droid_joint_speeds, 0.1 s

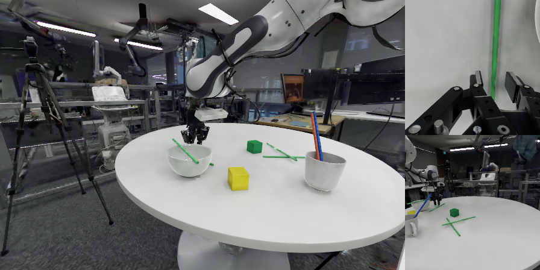R joints 18 52 1 -75 0 129 12, 712 249 40, 3 1 -100, -14 99 0, 35. Camera 169 570 271, 81 -53 -26, -55 -84 1

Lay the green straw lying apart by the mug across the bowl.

[0.01, -0.03, -0.01, -0.03, 0.01, 0.00, 0.01, 0.60]
